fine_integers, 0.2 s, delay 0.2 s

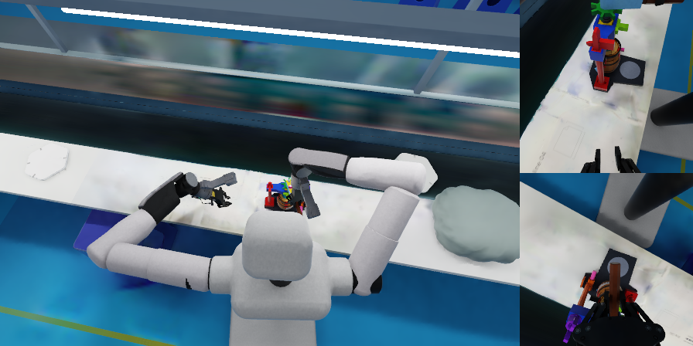R 314 -82 236, -14 -3 -99, -31 95 1, 15. L 354 212 164, 12 -48 -87, -97 -24 -1, 23. Camera -113 34 1297, 47 3 -88, 2 -100 -2
31378,-8182,23636,4676,-29654,172,1536,35404,21240,16389,21703,-17110,5893,2278

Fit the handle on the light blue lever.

32109,-8047,23766,4648,-29611,340,0,35408,21225,16397,21694,-17112,5903,2318
